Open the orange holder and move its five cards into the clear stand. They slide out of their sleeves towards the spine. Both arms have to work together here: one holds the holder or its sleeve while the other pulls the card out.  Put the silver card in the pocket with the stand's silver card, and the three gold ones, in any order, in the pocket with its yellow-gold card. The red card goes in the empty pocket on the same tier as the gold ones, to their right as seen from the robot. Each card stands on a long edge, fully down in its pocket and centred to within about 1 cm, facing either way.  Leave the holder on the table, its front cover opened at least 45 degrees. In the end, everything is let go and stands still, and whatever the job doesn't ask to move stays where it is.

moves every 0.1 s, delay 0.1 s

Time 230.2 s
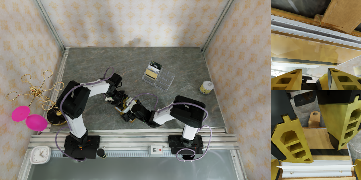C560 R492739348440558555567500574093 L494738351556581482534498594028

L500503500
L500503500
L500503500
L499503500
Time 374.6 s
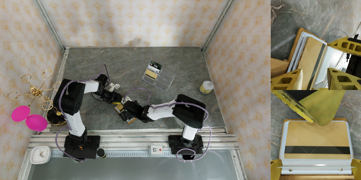C560 R492740346455576547572500569084 L486735354578560484559420486026

R507504497 L493513498499499507500
R507504497 L493513498499499507500
R507503497 L493513498499499507500
R507503497 L493513498499499507500
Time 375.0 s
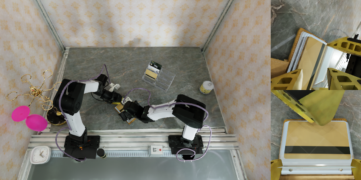C560 R492740346455575548573500569084 L486735354578560484559420486026

R507504497 L493513498499499507500
R507504497 L493513498499499508500
R507504497 L493513498499499508500
R507504497 L493513498499499507500
R507504497 L493513498499499507500
R507504497 L493513498499499507500
R507503497 L493513498499499507500
R507504497 L493513498499499507500
R507503497 L493513498499499508500
R508504496 L493513498499499507500
R509504494 L493513498499499507500
R510504493 L493513498499499508500
R511504492 L493513498499499508500
R511504492 L493513498499499507500
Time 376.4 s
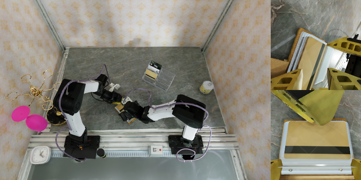C560 R492741346454575548573500569084 L486735354578560484559420486026

R511504493 L493513498499499507500
R511504493 L493513498499499508500
R511504493 L493513498499499508500
R511504493 L492513498499499507500
R511504493 L493513498499499507500
R511504493 L493513498499499508500
R511504493 L493514498499499508500
R511504492 L493513498499499507500
R511504493 L493513498499499507500
R511504493 L493513498499499507500
R511504493 L493513498499499508500
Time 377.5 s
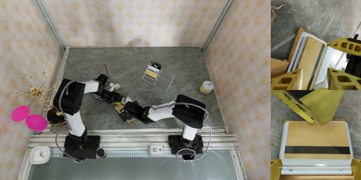C560 R492740346454574549573500569084 L486735354578560484559420486026

R511504493498501498500 L493513498499499508500
R510505493498501497500 L493513498499499507500
R509505494497501497500 L493514498499499507500
R506505496498500497500 L493513498499499508500
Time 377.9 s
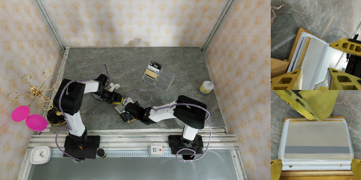C560 R493740345453573550573500568084 L486735354578560484559420486026

R505505497498500497500 L493513498499499508500
R504504498498500498500 L493513498499499507500
R504504498 L493513498499499507500
R503504498 L493513498499499508500
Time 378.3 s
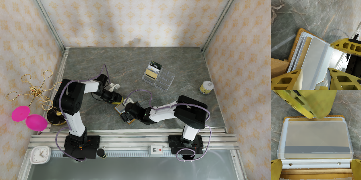C560 R493740345454574550573500568084 L486735354578560484559420486026

R503504498 L493513498499499508500
R503504498 L493513498499499508500
R502503498 L495506499500499505500
R502503499 L498500500502500502500
R501502499 L500496501502500500500
R501502499 L500495501
R501501499500499499500 L499494502
R501500499 L499492503
R501499499502499500500 L496493504501500505500
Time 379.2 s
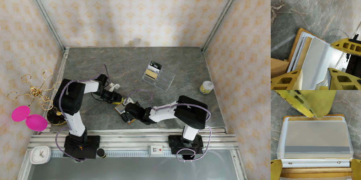C560 R493740345454574549573500568084 L486735354578560484559420486026

R500498499 L493493504500500509500
R500498500503499501500 L492493504500500509500
R499497501506499503500 L493492504500501508500
R498496501508500505500 L495491503500501506500
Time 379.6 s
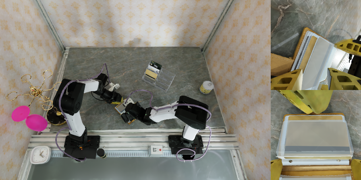C560 R494740344454574549573500568084 L484736354575564483563424487026

R498496502510500507500 L497492503500501504500
R497495502512500508500 L499492503
R497494502513499510500 L500493503
R497494503514499510500 L500495503
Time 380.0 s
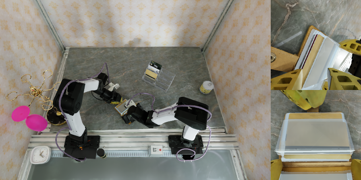C560 R495741343450568553573500568084 L483736354572567483566426488027

R496493504511500508500 L500495503
R494494505509500505500 L500495503
R494496506507500503500 L501495503
R494496506506500503500 L501495503
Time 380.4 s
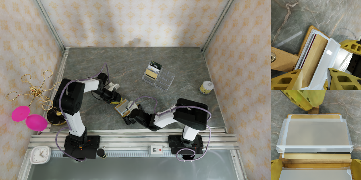C560 R496740342446563557573500569084 L483736354572567482566426488027

R494496506505500502500 L500495503
R494496506505500502500 L501495503
R495495505505500502500 L501495503
R495495504504500502500 L502495502
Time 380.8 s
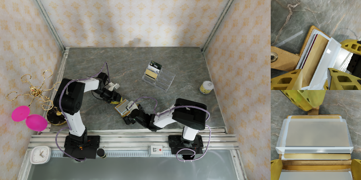C560 R495741343446561558573500568084 L483736355571568482567427488027

R497495503503500501500 L502495501
R497495502 L502496501
R498495502 L502496501
R497495502 L502496501
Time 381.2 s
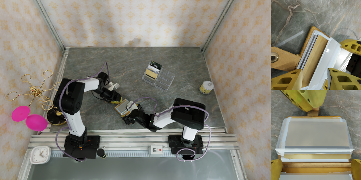C560 R495741343446560559573499568084 L483736355571569482567427487027

R498496502 L502496501
R497496501 L502497500
R498496501 L502497500
R498496501 L501497500
R498496501 L501497500
R498496501 L501497500
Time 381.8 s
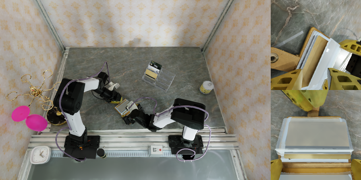C560 R495740343446560559573498568084 L483736355571568482567427487027

R498496501 L501498500
R498496501
R498496501
R497496501
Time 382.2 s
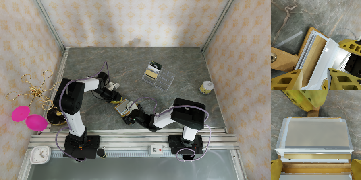C560 R495740344446560560573498568084 L483736355571568482567426487027

R498496501502500503500
R497495501502500503500
R497494501503500504500 L502500499
R498496500503500504500 L504501498
R499497499503499504500 L506501496
R499499498502499503500 L507502495
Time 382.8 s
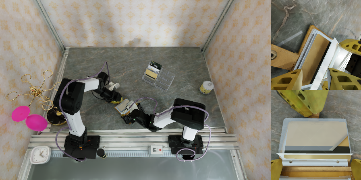C560 R495739344445557562574497568084 L484736355571568482566426487027

R498499498501499503500 L506502496
R497499498 L505502495
R497500497 L505503495
R497501497 L505503494
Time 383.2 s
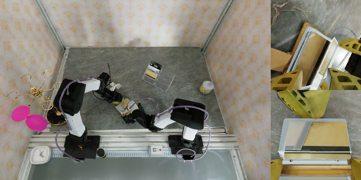C560 R495738344445555563574497568084 L485735354571568481566426486027

R498501498 L505503494
R499500498 L503503496
R499500499 L502502497
L501502498
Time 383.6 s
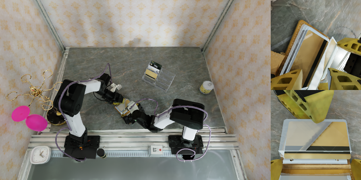C560 R495739344444554563573498568084 L486736353571567481566426486027

L501502497
L501502497
L501502497
L501502498
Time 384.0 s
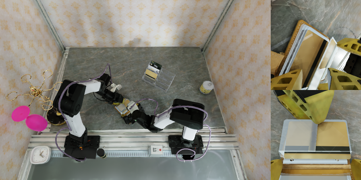C560 R495738344444554563573498568084 L487736352572567482566426486027

hold
hold
hold
hold
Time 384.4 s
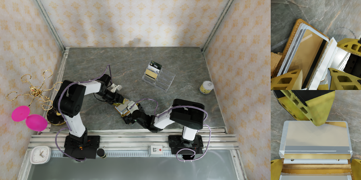C560 R494738344443554562573498568084 L487736352572567482566426487027

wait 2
L498503499
L497507499500500502500
R501501499 L496509499500500503500
R501502499499500498500 L496510499500500504500
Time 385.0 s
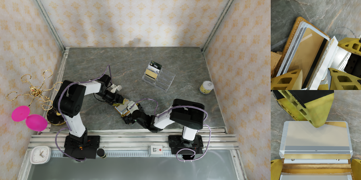C560 R494738344443554562573498568084 L487736351572567482566426488027

R501502499 L495511499499500504500
R502503497498500497500 L495510499499500504500
R503503496496500496500 L495510499499500504500
R504504496494500494500 L495510499499500504500
R504504495493500492500 L495510500500499503500
R504503495491500491500 L496510500500499503500
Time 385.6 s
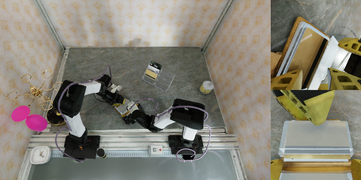C560 R495739343444556561573499568084 L487736351571568482566426487027

R505504496489500489500 L496510499499500503500
R505505496491500490500 L495510499499499503500
R505505496493500493500 L495510499499499504500
R505505496495499495500 L496509499499500503500
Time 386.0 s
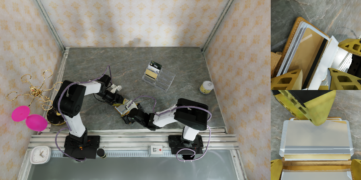C560 R495739343448563558574498568084 L487737351572568482566426487027

R505505497495499495500 L496509499499500503500
R505505497496499495500 L496508499499500503500
R505505496496499495500 L496509499499500503500
R505505496496499496500 L496508499499500503500
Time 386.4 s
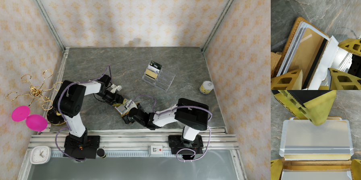C560 R495739343449564557574499568084 L487737351572568482566426487027

R505505497497500496500 L496508499499500503500
R503503498 L496508499499500503500
L496508499499500503500
L496508499499500503500
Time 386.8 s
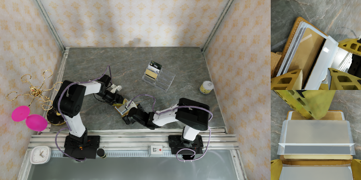C560 R496740342450568555573498568084 L487737351572568482566426487027

L496508499499500503500
L496508499499500503500
L495509498499499503500
L494510498498499504500
L493512498498499505500
R501499499 L493513497498499506500
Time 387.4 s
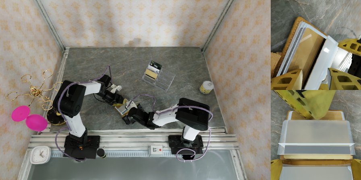C560 R496740342451568554573498568084 L487737351572567482566426487027

R503499497499500499500 L493513497498499506500
R504498495498500498500 L493513497498499506500
R506498493497500497500 L492512498498499506500
R506498492497500497500 L492513497498499506500
R506497493497500497500 L492513498498499506500
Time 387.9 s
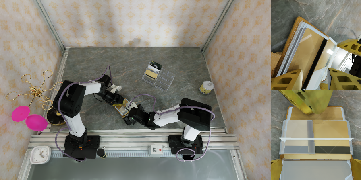C560 R497740341452570553573499568084 L487737351572567482566426487027

R506497492496500497500 L493513498499499506500
R504497494497500498500 L493513498499499506500
R504496494497500498500 L492513498499499506500
R503496495497501498500 L492513498498499506500
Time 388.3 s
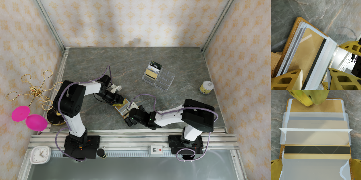C560 R500740338455574550573498569084 L487737351572567482566426487027

R502496496 L492513498498499506500
R499496498 L492513498498499506500
R498496500 L493513498498499506500
R496496501 L493513498499499506500
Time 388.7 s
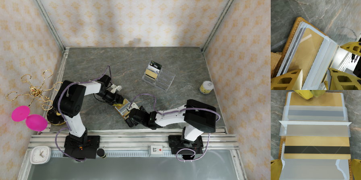C560 R501740337457577548573498569084 L487737351572567482566426487027

R496495501 L493513498499499506500
R496495501 L492513498498499506500
R496496501 L492513498498499506500
R496496502 L492513498498499506500
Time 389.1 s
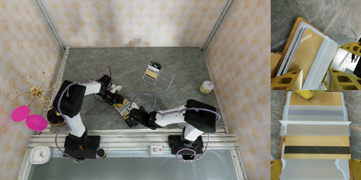C560 R501740337457577548573498569084 L487737351572567482566426487027

R496496502 L492513498499499506500
R496496502 L493513498499499506500
R497496502 L493513498498499506500
R498497502 L492513498498499506500
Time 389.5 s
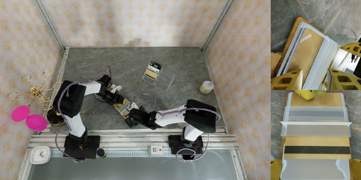C560 R501740337457577548573498568084 L487737351572567482566426487027

R498497502 L492513498498499506500
R498497502 L492512498498499506500
R498497502 L493513498498499506500
R498498502 L493512498499499506500
R498498501 L493513498499499506500
R498498501 L492512498499499506500
R498498501 L492513498498499506500
R499498501 L492513498498499506500
R499499501 L492513498498499506500
L492512498499499506500
L493513498499499506500
L493513498499499506500
L492513498498499506500
L492513498498499506500
L492513498498499506500
L492513498498499506500
L493512498499499506500
L493512498499499506500
L493513498499499506500
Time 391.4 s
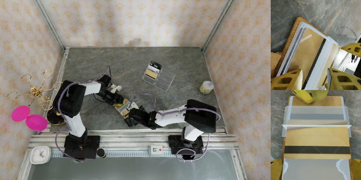C560 R500739337456576548573499568084 L487737351572567482566426487027

L492513498498499506500
R500501500503500502500 L495504500500499503500
R500501500506500505500 L499496501502500500500
R500502500507500506500 L501495501
R500501500508499505500 L503494500502500499500
R499500501506499503500 L505495498501500500500
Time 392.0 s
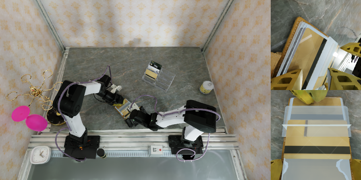C560 R500739337453572551573499568084 L487736351572567482566426487027

R499500501504499502500 L507496495
R499501500503499501500 L507498494500500500500
L506499495
L504502495499500501500
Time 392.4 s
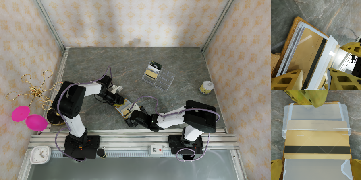C560 R500739337452570553574499567084 L488736350572567483566426487027

L503505494
R501501498500499499500 L501506494499501502500
R503501496499499498500 L500508493498501503500
R506501492498499496500 L500507493498501503500
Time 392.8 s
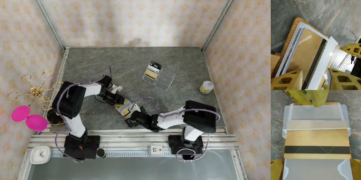C560 R501739337451569554574499567084 L488737351572567484566426488027

R508501490497499496500 L500507493498501503500
R509501490496499495500 L500507493498501503500
R510501489495499496500 L500507493498501503500
R510500488495499496500 L500507493498501503500
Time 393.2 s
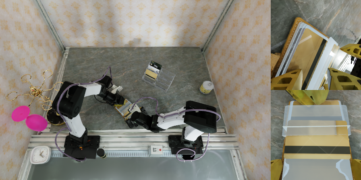C560 R501739336453570554574498568084 L488737350572567483566426488027

R510500489496499496500 L500507493499501503500
R511500489496500496500 L499507494499501503500
R513500489496500496500 L499507495499501503500
R513500490496500497500 L499507495499501503500
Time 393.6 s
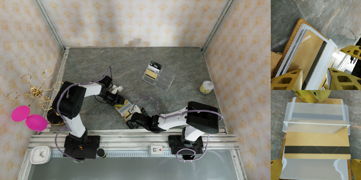C560 R502739334453571552573498569084 L489736350572567483566426488027

R512501493497501497500 L498508496499501503500
R511502496497501497500 L498508496499501503500
R512505497497502496500 L498508496499501503500
R513507498497502495500 L498508496499501503500
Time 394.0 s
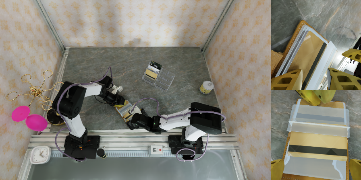C560 R502737333451570551572499570079 L489736350572567483566426488027

R513507498497502495500 L498508496499501503500
R500500500500500500500 L500500500500500500500
R500500500
hold
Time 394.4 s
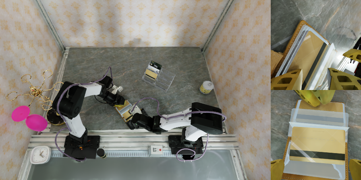C560 R502737333451570551572500569079 L489736350572567483566426488027

hold
hold
R500501500500500500514 L500495501502500499500
R500501500500500500513 L501490503504500498500
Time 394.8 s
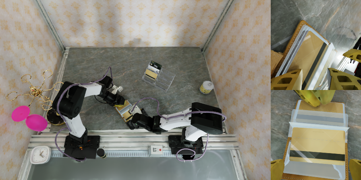C560 R502737333451570551572500569082 L489736350572567483566426488027

R500501500500500500508 L501489503504500499500
L501489503504500499500
L502492500502501500500
R500501500 L502494498500501501500
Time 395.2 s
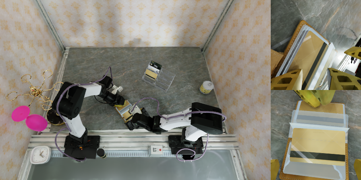C560 R502736333450570551572500569092 L489736350572567483566426487027

R499501502500501499500 L504495495
R499501503 L506495492
R497501505500503499500 L509496490
R495501507500504499500 L510498487
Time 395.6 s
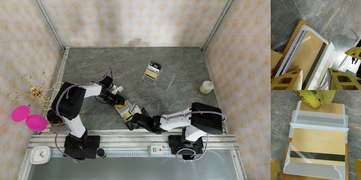C560 R502736333450570551572500569092 L489736349571568484567427486027

R493500509501506499500 L509500489
R491498510501507500500 L507503490
R492496509501506501500 L505503491
R494498507500505500500 L502505489496501502500
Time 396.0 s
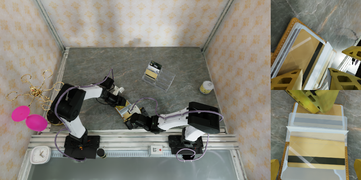C560 R501737334453570554574499567092 L491736348572568485567427486027

R495499506500504500500 L500508488496501503500
R495499505500503500500 L499510488496501504500
R495499505500503499500 L498512487496501504500
R495498505 L498511487495502504500
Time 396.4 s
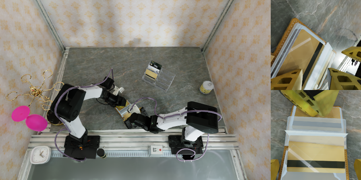C560 R500737335454569555576499565092 L491736348572568486567427486027

R495498504 L498511487495502504500
R497499503 L498511487496502504500
R498501503 L499510488496502504500
R498501503 L499510488496502504500
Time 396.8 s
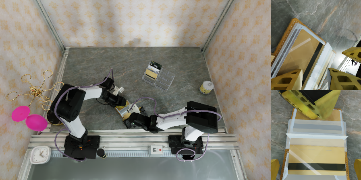C560 R499736335453569556576499565092 L491736348572568486567427486027

R498501503 L499510488496502504500
R499501502 L499510488496502504500
R501501501 L499510488496502504500
R503502501 L498510488496502504500
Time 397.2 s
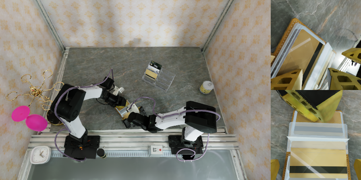C560 R498736336454569556577499564092 L491736348572568486567427486027

R502502501 L498510488496502504500
L499510488496502504500
L498510488496502504500
L498510488496502504500
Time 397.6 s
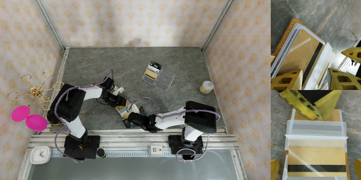C560 R499737336455570556577498564092 L491736348572568486567427486027

L499510488496502504500
L498510488496502504500
R499501500 L498509490497501503500
R500503500 L498508493497501503500
R500505500 L497508495498500503500
R499506501 L497507497499500503500
R499506501 L497507497499500503500
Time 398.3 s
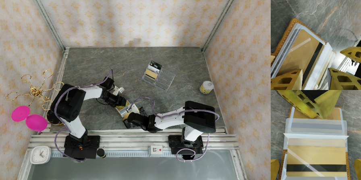C560 R499738336457571556577497564092 L491736348572568486567427486027

R498505501 L497507496498500503500
R498503500 L497507496498500503500
R499502500 L497507497498500503500
L497507496498500503500
